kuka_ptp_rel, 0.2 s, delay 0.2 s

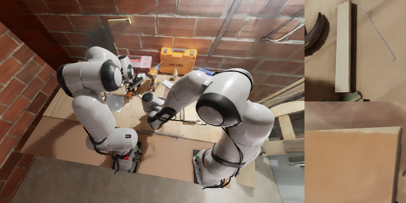R joints 35 20 21 -139 -19 157 134, 259 141 17, 2 1 -100, -88 -48 -2, 87. L joints 10 14 -4 -132 -9 140 141, 492 309 67, -11 -14 -98, -79 61 0, 41. Camera -99 20 929, 49 13 -86, 14 -99 -7

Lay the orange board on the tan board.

R: PTP_REL {A1 -0.04, A2 0.12, A3 0.10, A4 0.19, A5 0.23, A6 -0.41, A7 -0.22}
R: GRIP(46.1)
L: GRIP(39.8)
